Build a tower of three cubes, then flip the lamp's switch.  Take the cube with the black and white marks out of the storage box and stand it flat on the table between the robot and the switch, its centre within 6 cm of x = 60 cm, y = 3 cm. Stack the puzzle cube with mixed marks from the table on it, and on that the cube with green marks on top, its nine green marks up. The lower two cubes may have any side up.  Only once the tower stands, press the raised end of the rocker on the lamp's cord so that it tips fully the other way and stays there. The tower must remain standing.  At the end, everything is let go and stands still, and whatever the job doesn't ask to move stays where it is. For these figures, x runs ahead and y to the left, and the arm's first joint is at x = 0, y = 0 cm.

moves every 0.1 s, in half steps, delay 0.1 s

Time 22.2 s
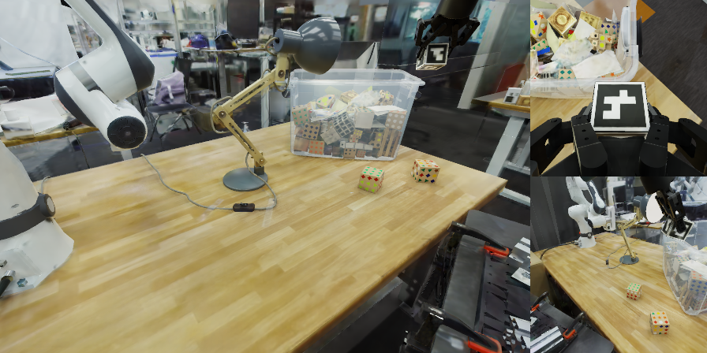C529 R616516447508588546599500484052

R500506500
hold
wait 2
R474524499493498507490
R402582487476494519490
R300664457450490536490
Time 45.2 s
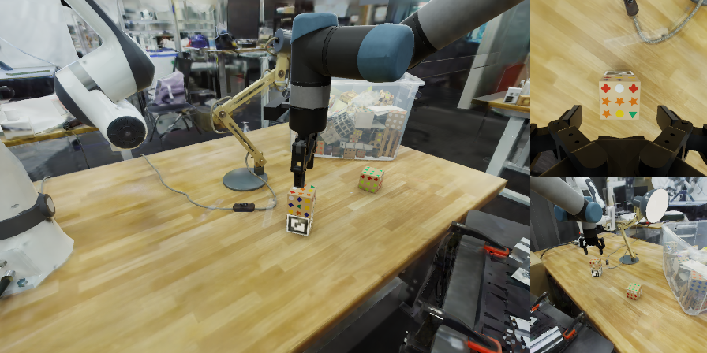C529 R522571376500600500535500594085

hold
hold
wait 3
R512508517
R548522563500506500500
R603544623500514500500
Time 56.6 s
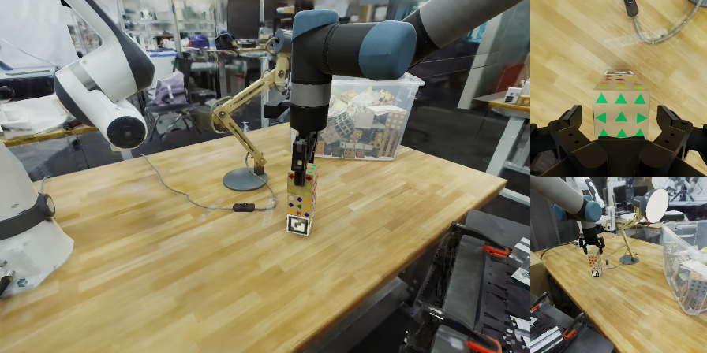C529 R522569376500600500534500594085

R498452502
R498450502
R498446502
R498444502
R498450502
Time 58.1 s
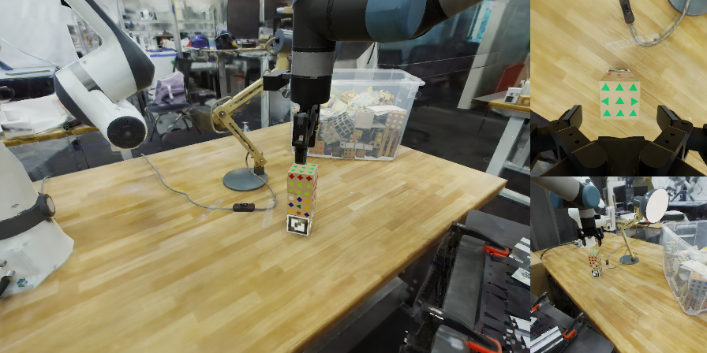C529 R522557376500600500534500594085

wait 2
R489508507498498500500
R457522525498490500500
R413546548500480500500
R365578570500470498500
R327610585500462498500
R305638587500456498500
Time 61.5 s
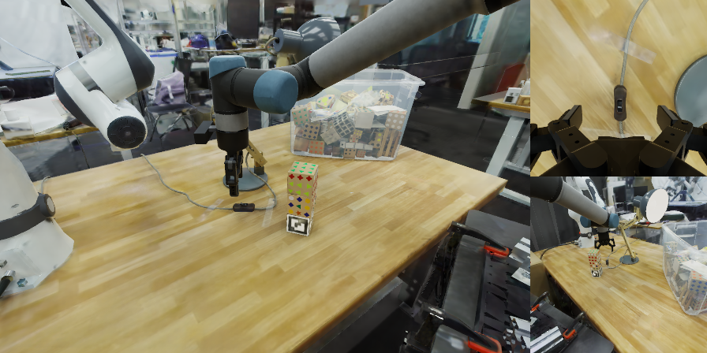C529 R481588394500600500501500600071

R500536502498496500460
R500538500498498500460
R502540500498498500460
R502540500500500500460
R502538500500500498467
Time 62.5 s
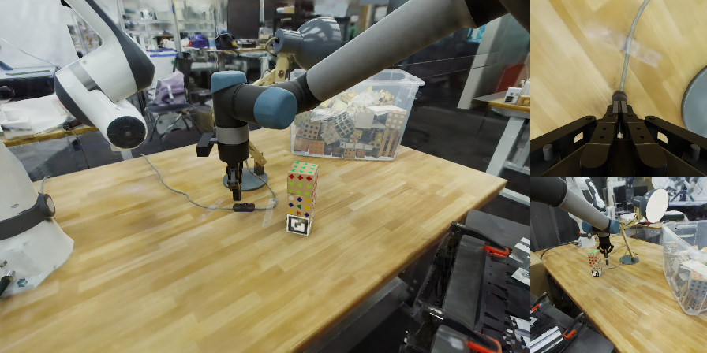C529 R481596394500600500500500600001

R502520498
R502520498
R502520500
R502520500
R502518500
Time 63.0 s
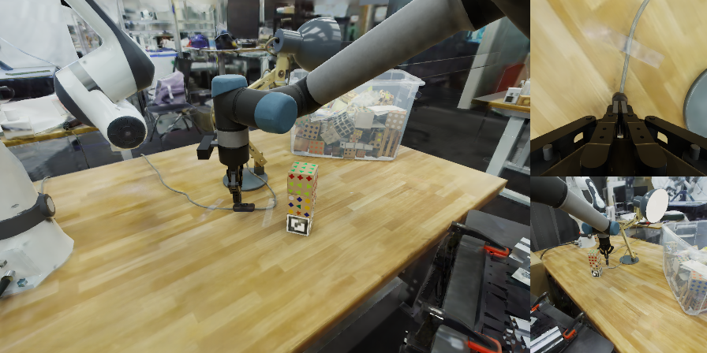C529 R481598394500600500500500600001

R502516498
R502512498
R502512498
R502498498
R504486498
R504486498
R502476500
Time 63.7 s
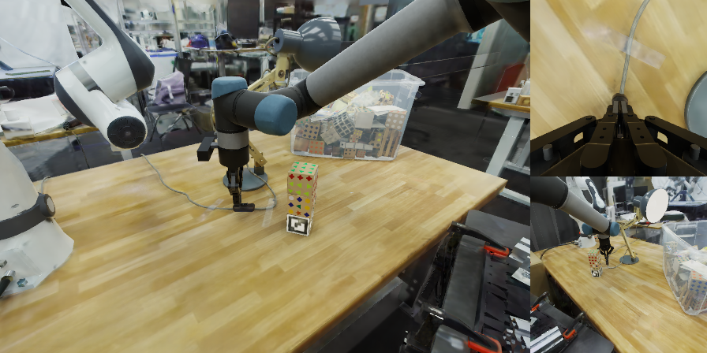C529 R481598394500600500500500600001

R502470500
R500462500500500500540
R498456502500500500540
R498454502500500500540
R496452502500500500540
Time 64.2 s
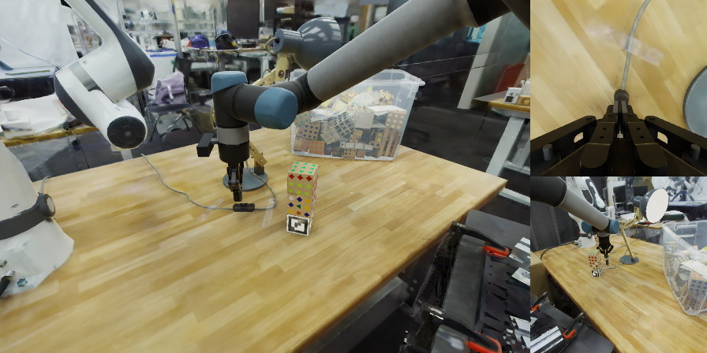C529 R481594394500600500500500600013

R496458502500500500540
R496464504500500500540
R496472504502500502540
R496480504502500502540
R496484502502500502533
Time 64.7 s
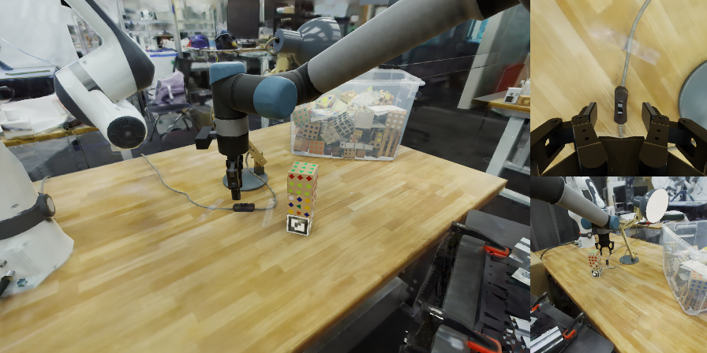C529 R481590394501600499500501600066

R498486502502500502519
R498490502500500502506
R498492502
R498494500
hold
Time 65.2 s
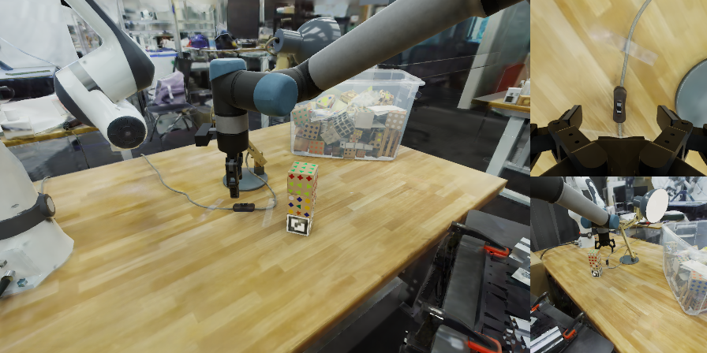C529 R481589394500600500500500600085

hold
hold
hold
hold
R502508500500500498460
R502514500500500498460
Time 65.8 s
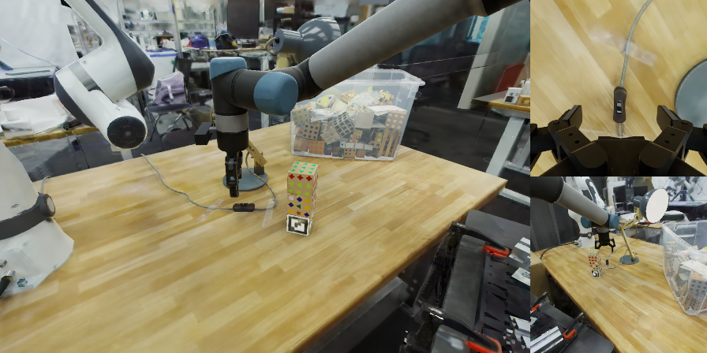C529 R481589394500600500500500600085

R502516500500500498460
R500520500
R500522500500500500460
R500522500500500500460
R500522500500500500460
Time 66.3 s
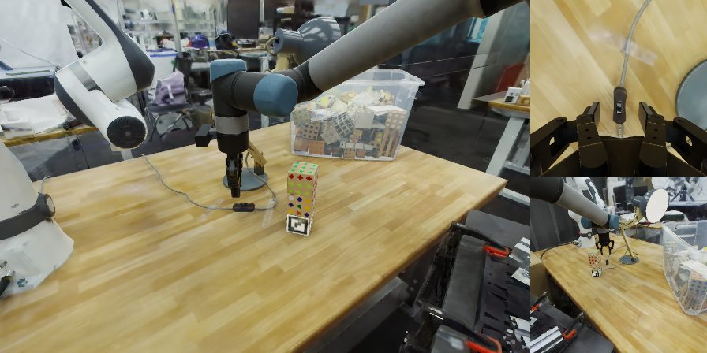C529 R481590394500600500500500600045

R502522500500500500460
R502522500500500498467
R502522498500500498481
R502522498500500498494
R502522498500500498495
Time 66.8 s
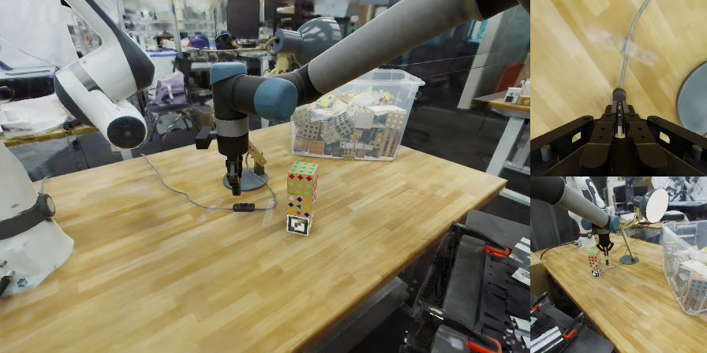C529 R481592394500600500500500600001

R502520498
R502520498
R502520498
R502520498
R502520498
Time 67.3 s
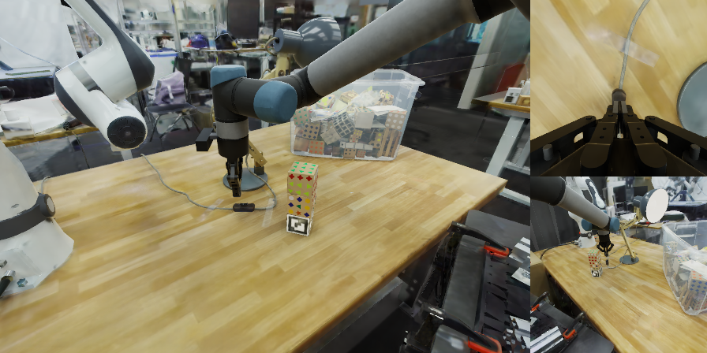C529 R481593395500600500500500600001

R502520496
R502520496
R502520496
R502520496
R502518496
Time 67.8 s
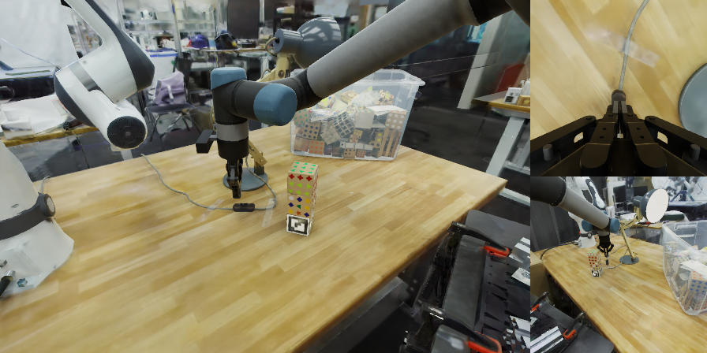C529 R481594395500600500500500600001

R502516496
R504516496
R504514496
R502512496
R502510498
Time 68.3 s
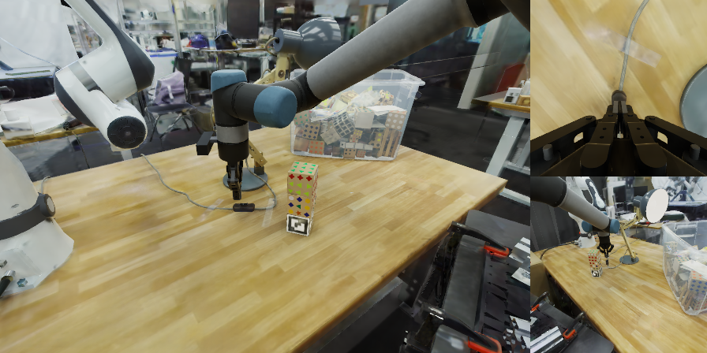C529 R481595394500600500500500600001

R500506498
hold
hold
hold
hold
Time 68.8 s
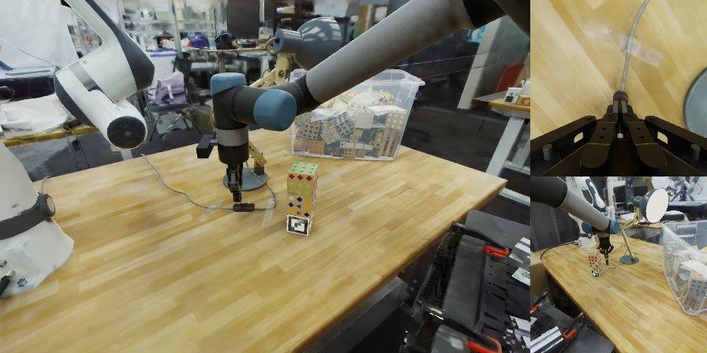C529 R481596394500600500500500600001

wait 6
R500500502
R500502502
R500504502
R500506500
R500508500
R500510500
R500512500
R502514500
R502516500
R502516500
R502516500
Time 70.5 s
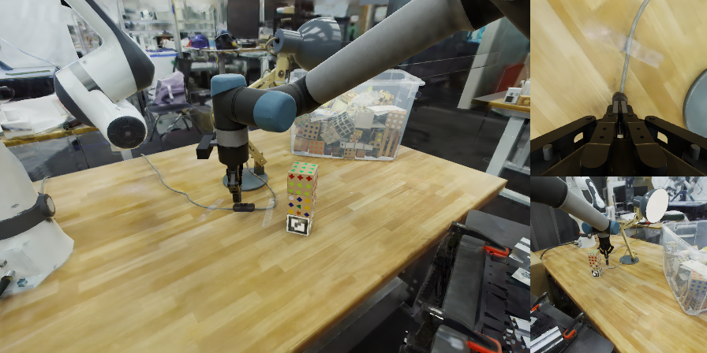C529 R481597394500600500500500600001

R502516500
R502516498
R502516498
R502514498
R504512498
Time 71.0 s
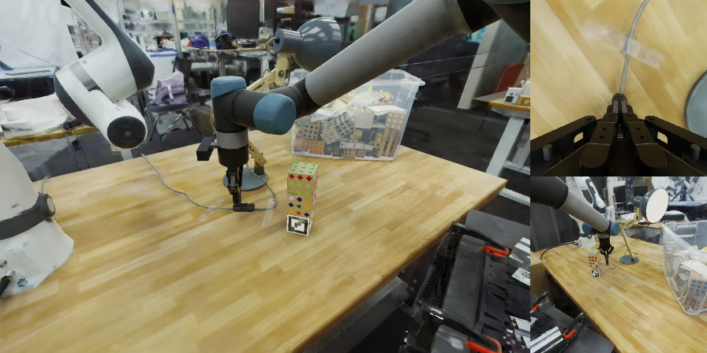C529 R480598394500600500500500600001

R504512498
R504510498
R504510498
R500500500
hold
R500490500
R500490500
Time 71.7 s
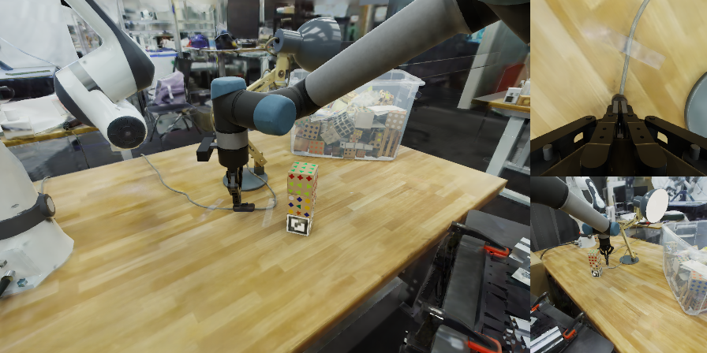C529 R480599394500600500500500600001

R500490500
R498490500
R498490502
R498492502
R498492502
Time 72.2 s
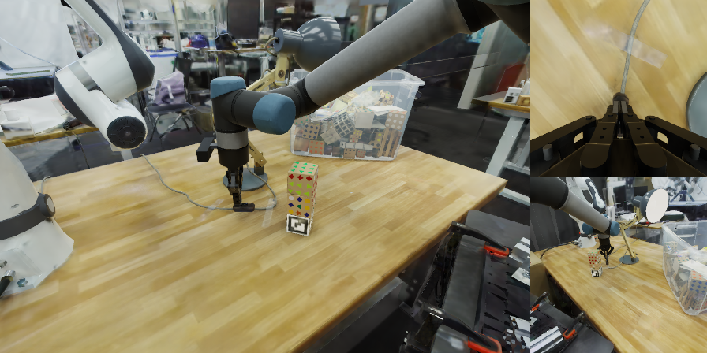C529 R481598394501600499500501600001

R498494502
R498496502
hold
hold
hold
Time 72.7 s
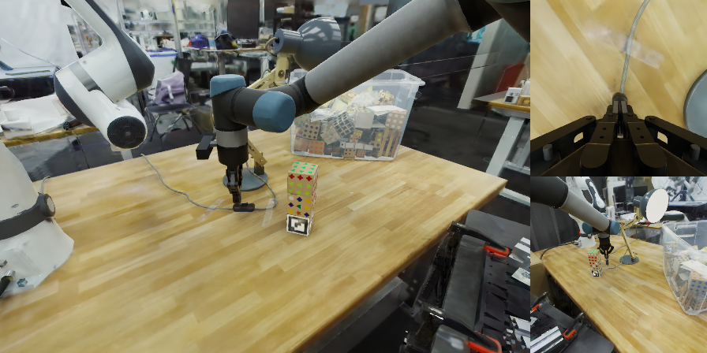C529 R480597394501600500500500600001

hold
R500492500
R500484500
R500476500
R500470500
R500466500500500502540
R500462500500500502540
R502462498500500500540
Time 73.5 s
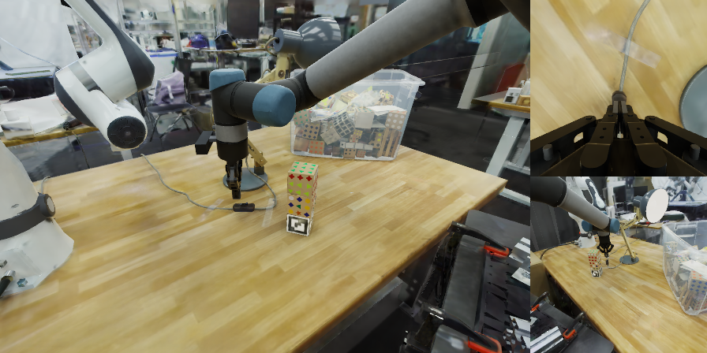C529 R480593395500600500500500600001

R502462498500500500540
R502470498500500500540
R502476500500500500540
R502484500500500500540
R502490500500500500540
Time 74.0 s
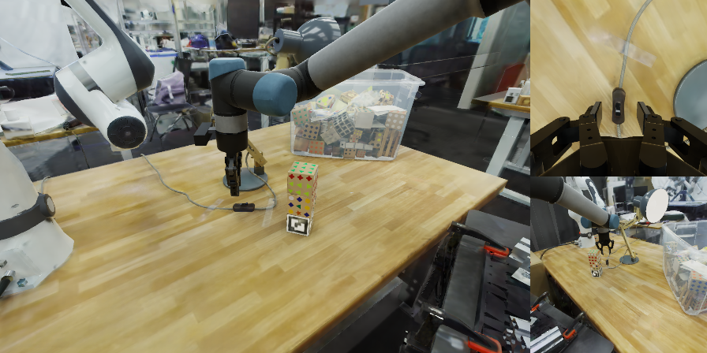C529 R480588394500600500500500600052

R502494500500500500533
R502498500500500500519
R502500500500500500506
hold
hold
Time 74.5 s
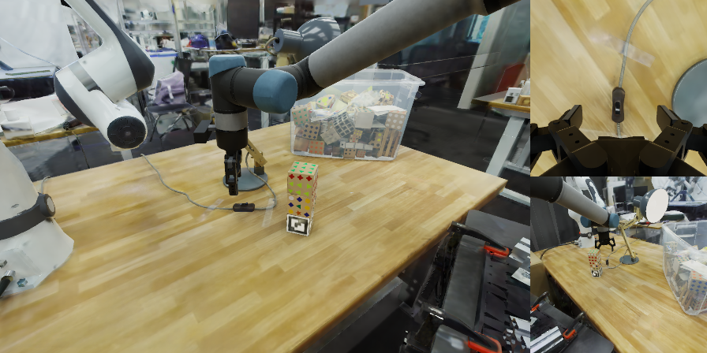C529 R480587395499600501500499600085

hold
hold
hold
hold
hold
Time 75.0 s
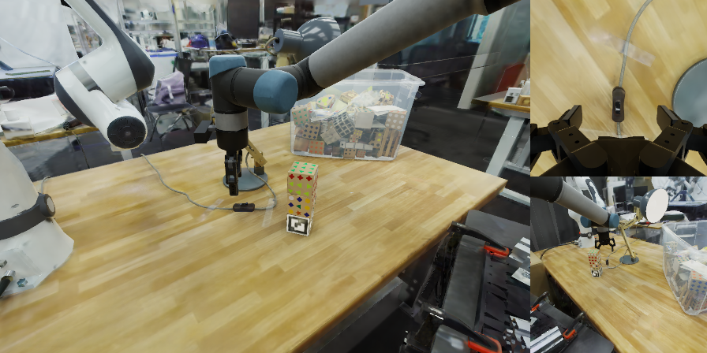C529 R480588394500600501500499600085

hold
hold
hold
hold
hold
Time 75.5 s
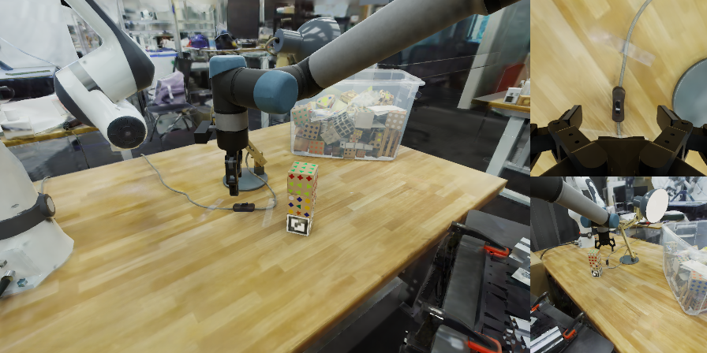C529 R481588394500600501500499600085

hold
hold
hold
hold
hold
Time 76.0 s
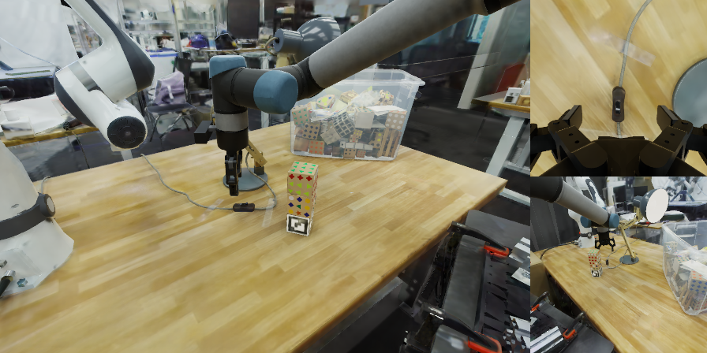C529 R481588394500600501500499600085

done
